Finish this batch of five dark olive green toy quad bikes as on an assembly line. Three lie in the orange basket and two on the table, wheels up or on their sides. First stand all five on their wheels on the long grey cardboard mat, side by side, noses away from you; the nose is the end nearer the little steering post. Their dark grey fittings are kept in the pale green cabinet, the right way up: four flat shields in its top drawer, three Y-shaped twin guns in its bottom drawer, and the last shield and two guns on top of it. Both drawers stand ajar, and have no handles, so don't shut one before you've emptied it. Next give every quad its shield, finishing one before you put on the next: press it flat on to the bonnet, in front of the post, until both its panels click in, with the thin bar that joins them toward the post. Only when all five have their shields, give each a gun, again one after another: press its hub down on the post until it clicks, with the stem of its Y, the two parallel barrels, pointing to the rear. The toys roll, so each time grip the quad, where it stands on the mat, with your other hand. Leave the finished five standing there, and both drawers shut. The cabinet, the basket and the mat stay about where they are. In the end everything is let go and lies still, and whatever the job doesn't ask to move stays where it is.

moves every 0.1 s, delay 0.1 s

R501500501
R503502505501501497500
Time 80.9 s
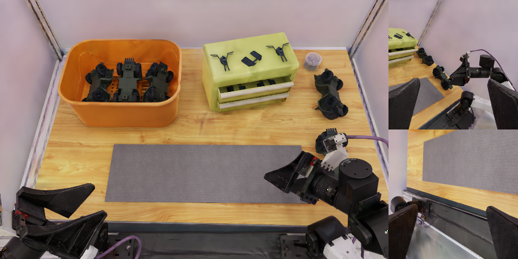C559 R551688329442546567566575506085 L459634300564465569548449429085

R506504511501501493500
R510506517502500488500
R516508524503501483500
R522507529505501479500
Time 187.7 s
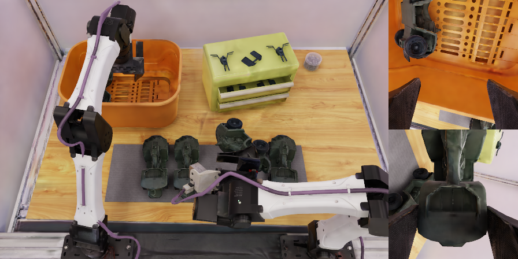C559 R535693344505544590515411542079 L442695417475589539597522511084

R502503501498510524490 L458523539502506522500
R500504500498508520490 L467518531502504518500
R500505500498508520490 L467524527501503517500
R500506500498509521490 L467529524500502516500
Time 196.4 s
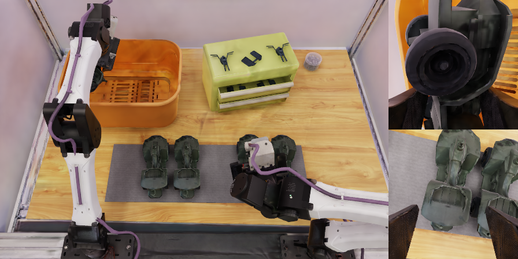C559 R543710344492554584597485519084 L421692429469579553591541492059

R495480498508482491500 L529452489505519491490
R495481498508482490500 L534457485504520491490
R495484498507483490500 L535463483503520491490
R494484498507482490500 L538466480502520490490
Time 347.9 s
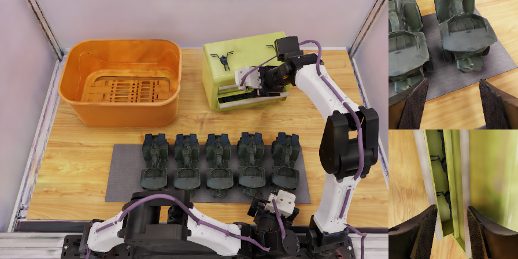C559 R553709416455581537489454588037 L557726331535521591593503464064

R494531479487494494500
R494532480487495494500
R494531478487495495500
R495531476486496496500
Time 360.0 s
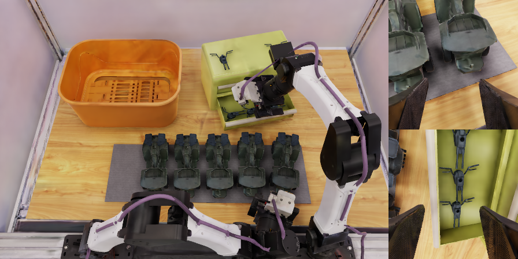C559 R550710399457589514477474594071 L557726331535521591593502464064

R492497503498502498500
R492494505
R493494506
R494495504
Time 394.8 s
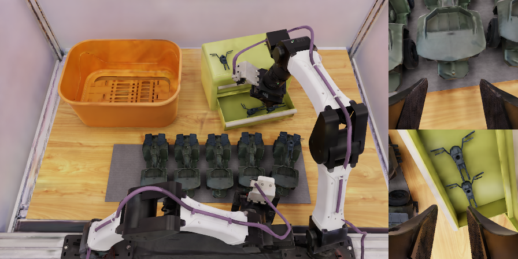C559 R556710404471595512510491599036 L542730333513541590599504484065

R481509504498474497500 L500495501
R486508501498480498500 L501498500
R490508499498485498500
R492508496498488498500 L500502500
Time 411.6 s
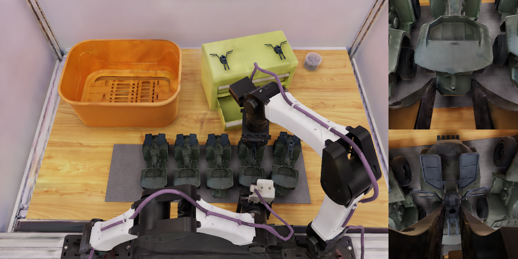C559 R544718368508597522599494489017 L543733339506527596600503494042

R500505501
R500505501
R500505501
R500505501
R500505501
R500505501
R500505501
R500505501
R500505501
R500502501
R500500501
R500500501500500500536
R500500501500500500536
R500500501500500500532
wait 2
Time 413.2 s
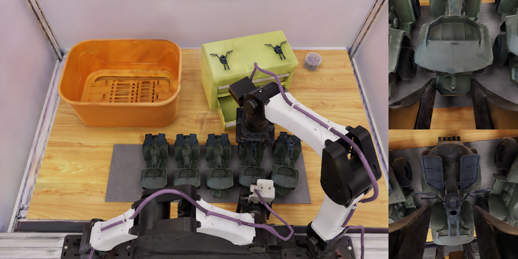C559 R544718369508597523599494489051 L543733339506527596600503494042

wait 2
R501486499
R501474499
R500462500
R500455501
R503461501499496500500
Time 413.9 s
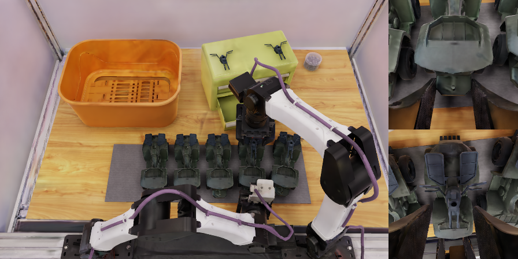C559 R543710370507597524599495489051 L543733339506527596600503494042

R507468499497493498500
R511480503497486498500
R513487508497480498500
R516492512498476499483 L500500500500500500527
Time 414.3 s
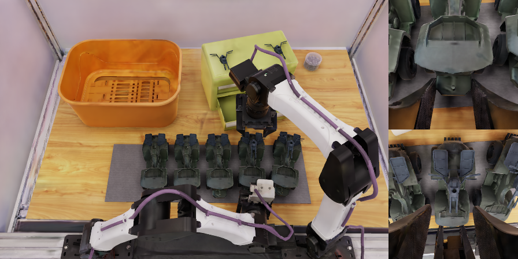C559 R544703371507597525600494497051 L543733339506527596600503494042

R515494516498472500483 L500500500500500500527
R512494517499470502488 L500500499500500500524
R509493520501468503500
R508493522502467504500 L500496493
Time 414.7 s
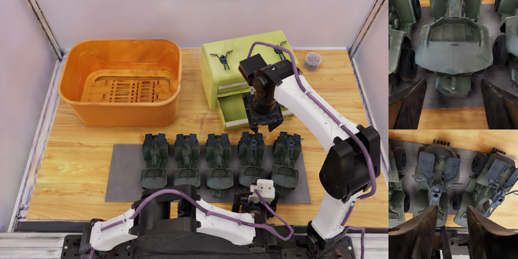C559 R551704375504598522598492520035 L542733339505527596600503494068

R507492524503467505500 L499491486
R507493525504467505500 L497486478
R507493525505467506500 L494485472498500501500
R506493524505467506500 L482486466497499502500
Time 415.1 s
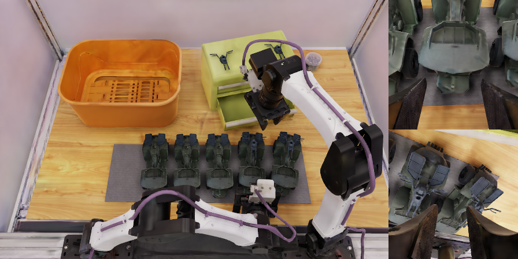C559 R555704379497598522589492545035 L543729335505527596600500494068

R506493524505468506500 L470488466495498503500
R502493520504474505500 L468494475495497504500
R501493520505475505500 L460497484493496503500
R501493520505475505500 L454498491490495502500
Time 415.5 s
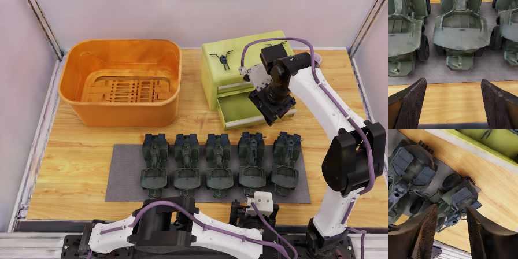C559 R559705384491598520576494565035 L538726327505527596600502495068

R501493519505478506500 L455498494489495501500
R502493520505478506500 L458497503488496499500
R501494520505477505500 L463500512488496497500
R500494519505477505500 L464507517488497498500
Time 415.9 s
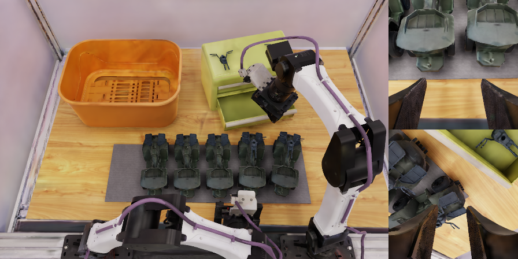C559 R562705387486597519563494577035 L525727328501532595600504498068

R501494521505475505500 L478507513490498498500
R503496522504472505500 L493505504491499498500
R504497524504470505500 L502503496493501498500
R504499523503469504500 L500502493494501499500
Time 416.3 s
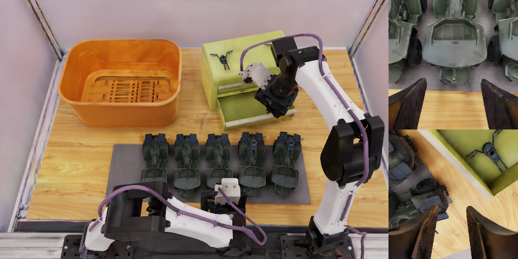C559 R564706393482597518546492589035 L519728334498536593600502501068

R502501521502468503500 L499501494494501500500
R501501521502467503500 L498501494494501500500
R499503521501467502500 L498500495495501500500
R499504521501467501500 L498499496497501500500
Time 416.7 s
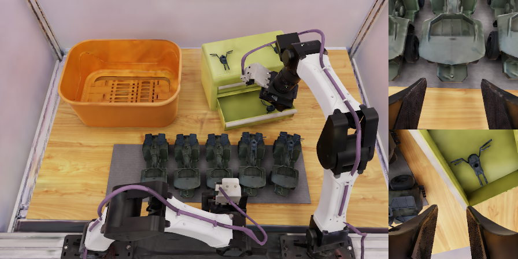C559 R567709401479597513520491598035 L520729333498539592600502501068

R497507521500469500500 L498499498
R496507519500471500500 L498500499
R496505514500477501500 L498501499
R497504509500482501500
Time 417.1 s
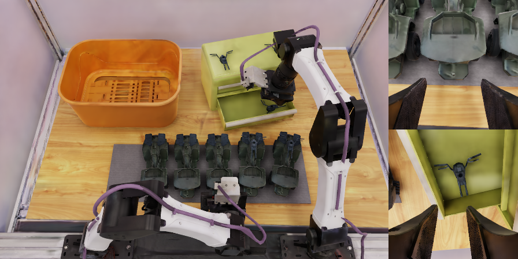C559 R566714408480598508494491599035 L519728332499541591600502500068

R497503505500486502500
R497502504500489502500
R498502504500491502500
R498502505500493502500
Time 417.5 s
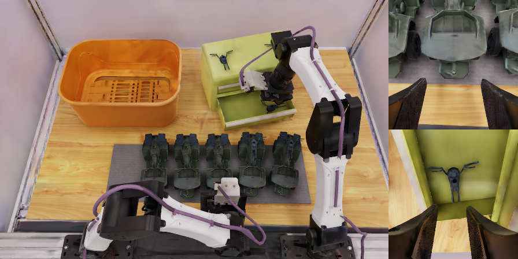C559 R566717410481598506484491598035 L519728332499541591600502500068

R498502505501493502500
R498501506501493502500
R498500505501494502500
R498499504500496502500
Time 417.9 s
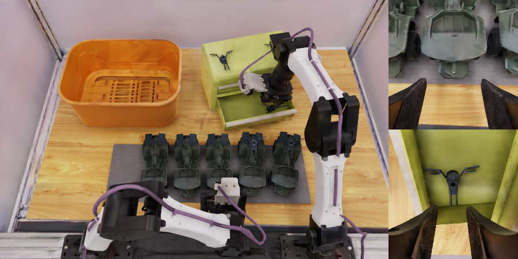C559 R566719410481598504479492598035 L519728332499541591600502500068

R498497503501497502500
R498494503501498503500
R498493502501498503500
R498493502501498503500
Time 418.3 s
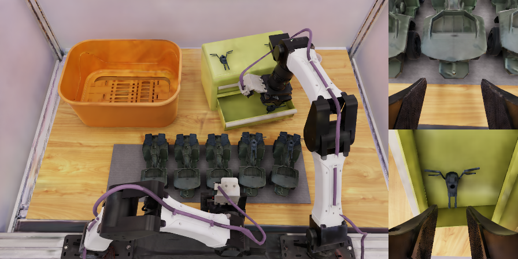C559 R566720411481598504478492597035 L519728332499541591600502500068

R498494501501498503500
R498496499
R498498498
R499498498
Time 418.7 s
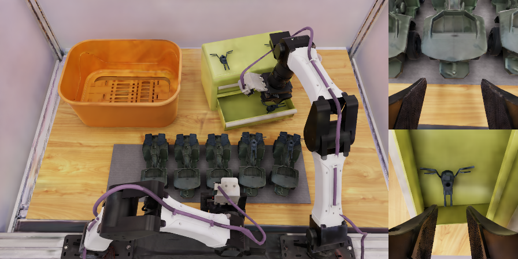C559 R566719412480598505477490597035 L519728332499541591600503500068

R499499498
R499498499
R499498499
hold
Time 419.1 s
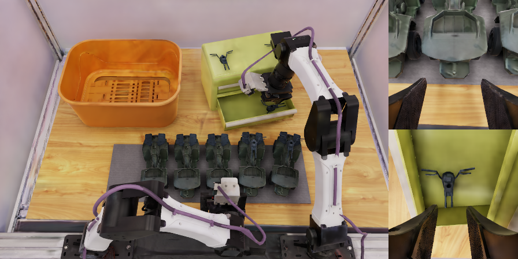C559 R566719412479598504477491597035 L519728332499541591600502500068

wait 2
R500504504502501500500 L502503505
R500509508504501500500 L502506509500499500500
R501515507503501500500 L503510513
R502520505 L503512514
R503521501501501500500 L502514517
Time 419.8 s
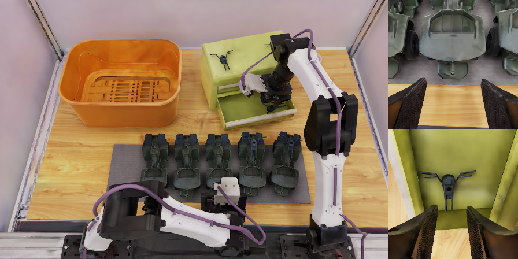C559 R566722412479598504477491597035 L519730333499541591600501500068

R504521499500502499500 L502514517
R504515499 L503511513
R503507502 L504507509
R502503503 L504505506
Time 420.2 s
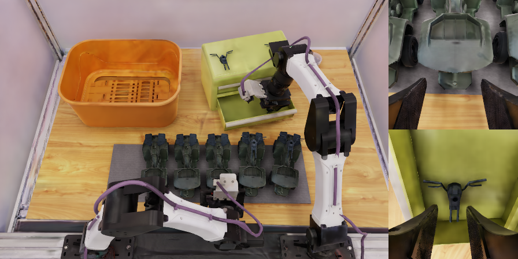C559 R566727410479598502477493597035 L519732336499541591600502501068

R502500505503501500500 L502504505
R502500507504501500500 L501504505
R502504506504501500500 L500504505
R501508505503501500500 L500504504
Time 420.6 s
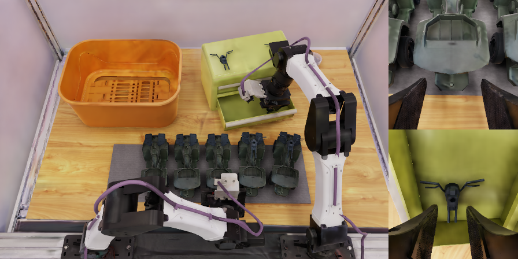C559 R566727412479598504477491597035 L520732337499541591600501500068

R501510503 L499504503
R502509501 L499504501
R502509500501501500500 L499504500
R502510498 L499503500
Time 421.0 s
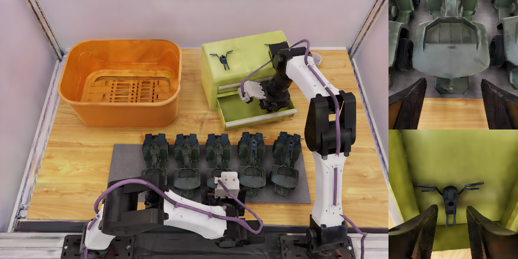C559 R566730411479598504477491597035 L520732337499541591600502500068

R502508499500501499500 L499503500
R502506500 L499503500
R501503501 L499503500
R501503501 L499503500
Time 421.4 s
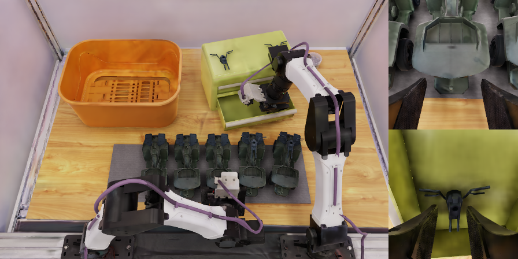C559 R566731411479598503477492597035 L520732337499541591600502500068

R501503501
R501503501
R501503501
R501503501
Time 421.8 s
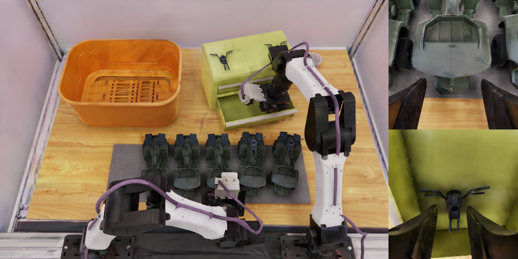C559 R566731411479598504477492597035 L520733337499541591600503500068

R502503500
R502502499
hold
hold
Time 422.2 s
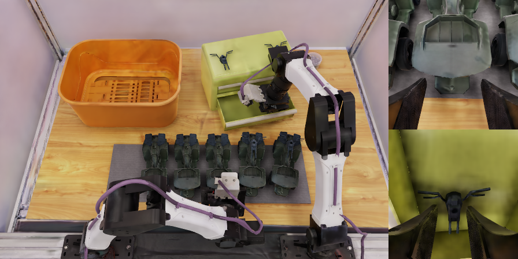C559 R566733411479598503477492597035 L519733337499541591600503500068

hold
hold
hold
hold
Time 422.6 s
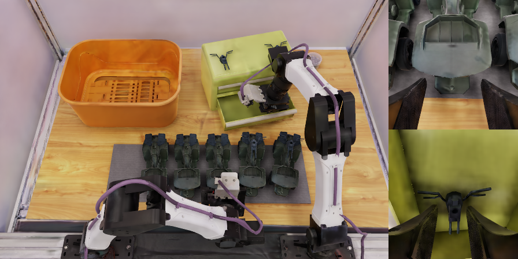C559 R567733411479598504478492597035 L519733337499541591600503500068

hold
hold
R500499500500500501465 L500500500500499500460
R500499500500500501465 L500500500500499500460
R500499500500500501477 L501500500500499500471
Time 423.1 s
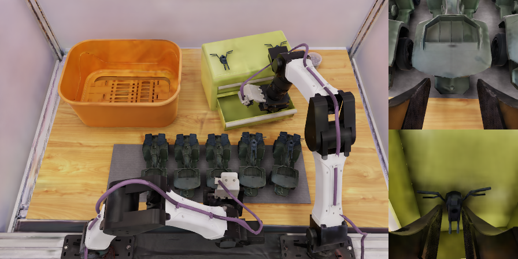C559 R567733411480598504478492597017 L519733337498540591600503500042

R500499500500500501484 L501499500500499499488
R500499500500500500484 L502499499499499499488
R499499500500500501484 L502499499499500499488
R499487491497500500490 L502499499
